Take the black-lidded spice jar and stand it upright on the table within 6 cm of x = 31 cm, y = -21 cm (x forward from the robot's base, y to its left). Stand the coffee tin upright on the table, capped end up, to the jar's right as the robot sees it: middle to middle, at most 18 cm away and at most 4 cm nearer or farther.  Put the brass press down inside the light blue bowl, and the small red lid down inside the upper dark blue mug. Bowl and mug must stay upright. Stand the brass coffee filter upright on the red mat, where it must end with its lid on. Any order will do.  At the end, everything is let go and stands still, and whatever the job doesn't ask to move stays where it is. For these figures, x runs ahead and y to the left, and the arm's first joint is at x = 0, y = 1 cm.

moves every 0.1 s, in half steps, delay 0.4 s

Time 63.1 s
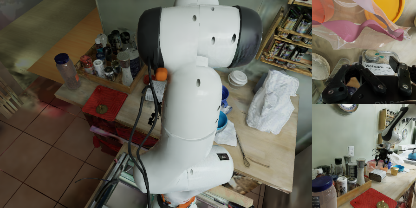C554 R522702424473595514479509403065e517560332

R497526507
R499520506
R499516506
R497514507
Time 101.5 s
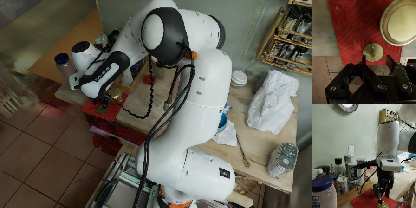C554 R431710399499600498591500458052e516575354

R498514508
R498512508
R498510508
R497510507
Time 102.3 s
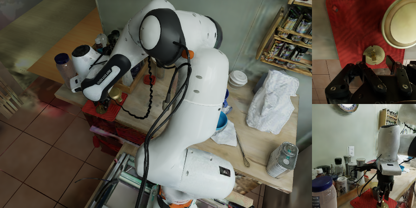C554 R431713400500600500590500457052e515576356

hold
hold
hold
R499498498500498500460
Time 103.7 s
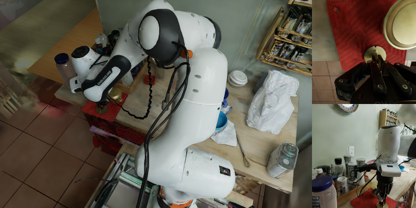C554 R431714400500600501590501457010e515577356

R570422457497500492490
R590440444497498492490
R603454435498498489490
R611466440499500491490
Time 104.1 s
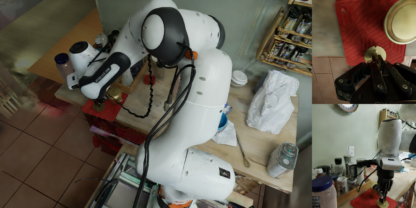C554 R429706400497600501590504457010e517574353

R614476445502500492490
R617484456502500492490
R619494463502500492490
R615500471500502496490
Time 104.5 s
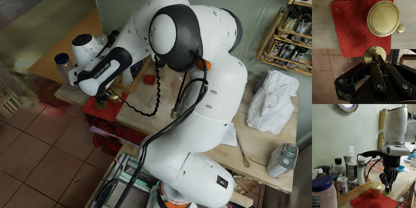C554 R436696394496600500590503457010e522565341

R608498475499504498490
R602494481498510501490
R597490480498516504490
R595486481497526502490
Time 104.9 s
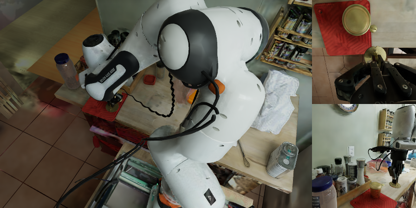C554 R451692388500600501590501457010e527558327

R594486480497534502490
R592486481497538502490
R593486482498540501490
R596488483498540501490
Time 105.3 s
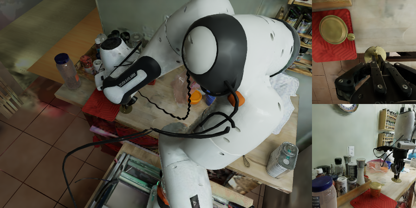C554 R467693387501600502588500453010e538558321

R596488483498542501490
R597490485498542501490
R597490485499542498490
R596492486499542498490
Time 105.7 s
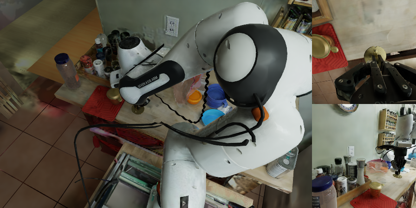C554 R480692385500600501579501438010e549560314

R596492486499540498490
R597494485499540498490e545526426
R597496485499540498490
R597496485499542498490
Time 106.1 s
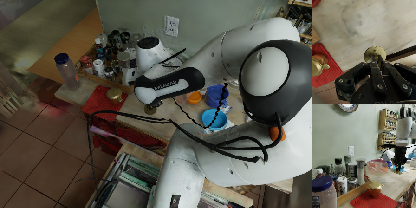C554 R494691385499600501565501424010e558563305

R597498485500542500490
R597500485498542501490
R599502484497542499490
R599504484497542499490
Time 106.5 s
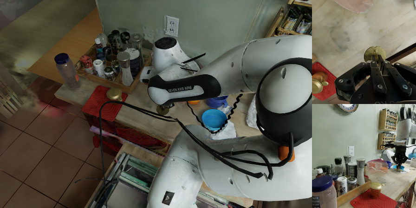C554 R508691384500600501549501413010e562566296

R597506485497542499490e515522445
R598506486497542499490e513520451
R599506488497542499490
R602502491499542498490
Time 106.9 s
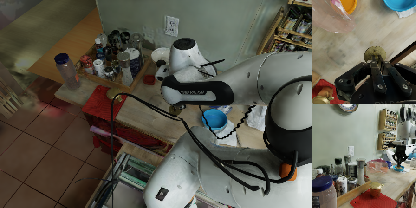C554 R522691383499600501531501405010e564568287

R604502492499542498490
R606504491498540497490
R604506492498540497490
R578504492498528497490e501504487
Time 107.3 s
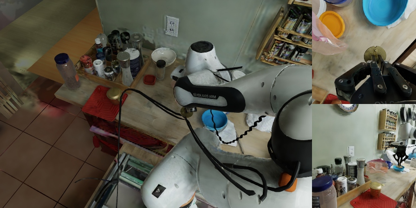C554 R535693382499600501512501401010e565569281

R572506494498522497490e500504493
R566506495498518497490
R565506494496516498490
R556504495496512498490
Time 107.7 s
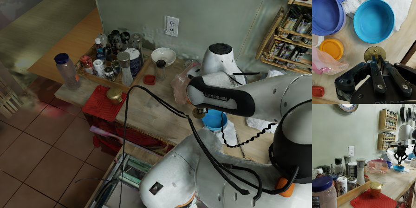C554 R549693381499600501493501400010e565570277

R549506495498508497490
R543508493497506495490
R541510493497504495490
R539510494
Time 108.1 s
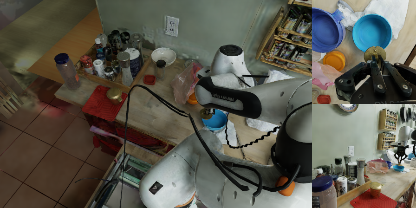C554 R556695381498600502485501401010e565571276

R537510495
R537508498
R535508499
R532508501
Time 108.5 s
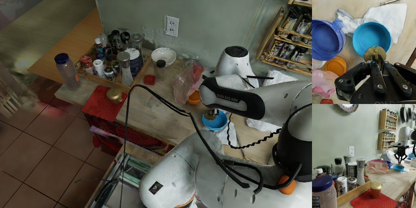C554 R560696380499600501482501402010e566572275

R525506503
R521504503e499496513
R518502502e498494511
R517502504
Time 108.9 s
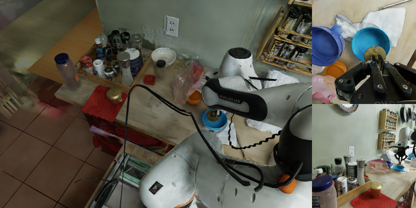C554 R563697379499600501481501402010e566572275

R514502503
R510502501
R506502501
hold
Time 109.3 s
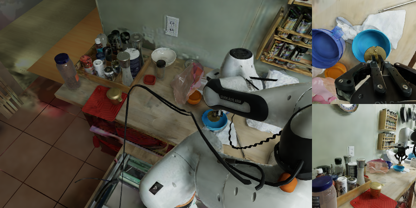C554 R565697379500600501481501402010e567572275

hold
hold
hold
hold
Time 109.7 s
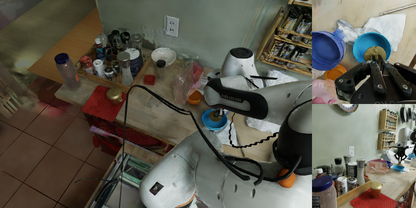C554 R566697380501600500482500402010e566572277

R499512503
R504526507
R504540507
R506546506
R505544504
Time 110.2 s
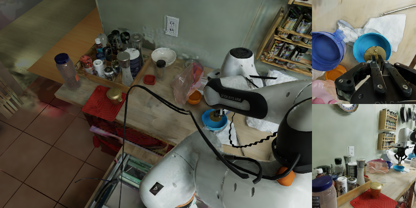C554 R567698380501600500482500402010e566571277

R504530502
R503524501
R501520502
R500520500
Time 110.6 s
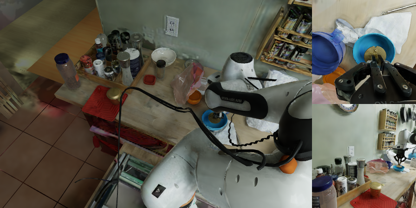C554 R567703380499600501483500402010e568572281

R497522499
R496522498
R494522499
R494518499
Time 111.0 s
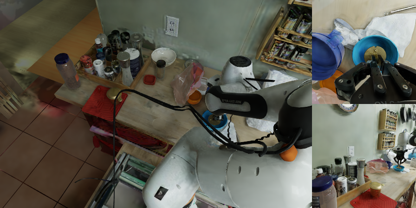C554 R568707381499600500484500401010e569572285

R494512499
R496506500
R496504500
R496502500
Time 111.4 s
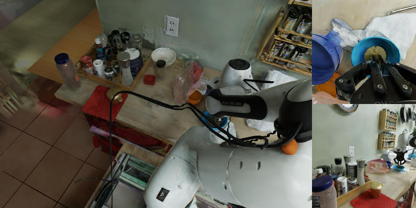C554 R568710380500600500484500401010e570572287

R494502499
R494502499
R493502497
R495502496
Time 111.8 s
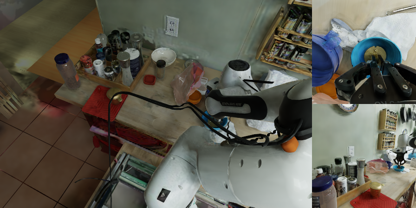C554 R568711380500600500484500401010e571573287

R497502495
R497502495
R497502495
R498502497
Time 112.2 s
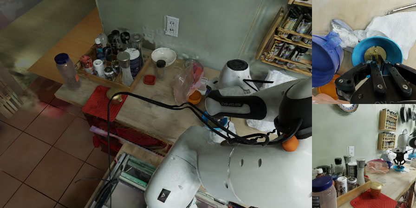C554 R568711381501600500482501402010e571573288

hold
hold
hold
hold
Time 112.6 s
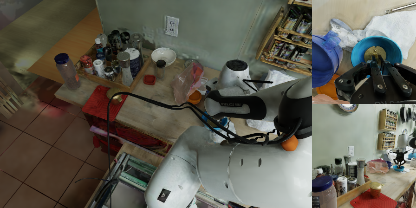C554 R567711381501600500482500402010e571573288

R500498500501500502522
R500498500501500502522
R500498500501500502522
R500498500501500502513
hold
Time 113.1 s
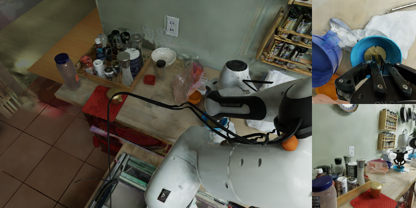C554 R567711380501600500482500402010e571573288

hold
hold
hold
hold
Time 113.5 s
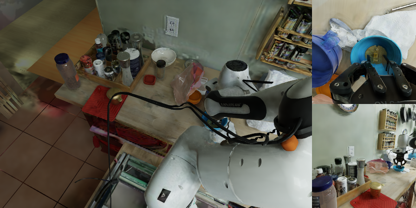C554 R567711380501600500482500402032e571573288

R496498500
R496498500
R492482495
R491466489
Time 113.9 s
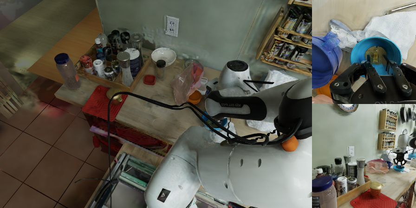C554 R568711380501600500481500402032e570572287

R491442487
R495426484
R495416492494500502500
R491414501494500502500
R477422520495500503500
R467428533495498503500
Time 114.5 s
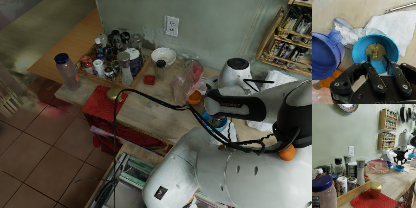C554 R567706380501600503482503402032e568571283

R459436548495498503500
R459442558495500503500
R456446564492502503500
R454450568491504501500
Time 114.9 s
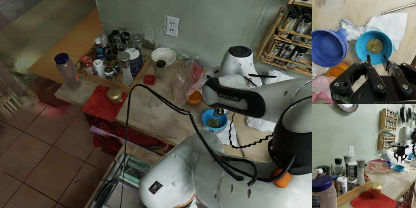C554 R565694382502600503482503402032e564570277

R452452569491504501500
R453456571492506498500
R455460570491506497500
R455462570490506495500
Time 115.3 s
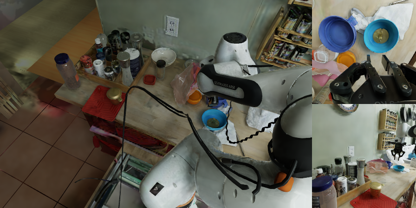C554 R558686390500600504484504401032e565570279

R456464572490506495504
R455468574491506494505
R456472576491506494513
R456476576490508495509
